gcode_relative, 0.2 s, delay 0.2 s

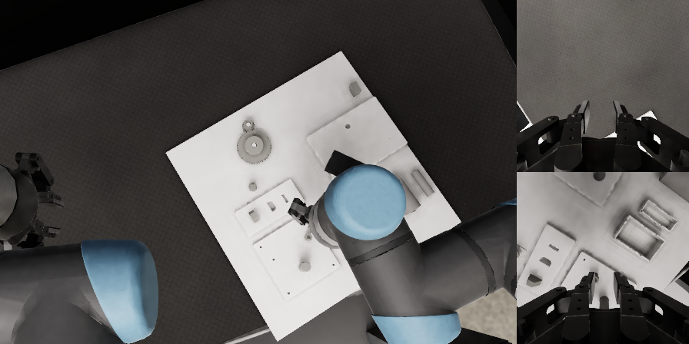R 342 -76 82, -2 2 -100, -70 -71 0, 23. L 469 280 224, 0 0 -100, 93 -37 0, 28. Camera 317 44 833, 19 -7 -98, -32 -95 0

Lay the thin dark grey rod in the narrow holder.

T1 G91 G1 X2.1 Y-14.6 Z9.6 A0.2 B-0.2 C8.5 S23.2
T2 G91 G1 X0.0 Y0.0 Z0.0 A0.0 B0.0 C0.0 S27.7
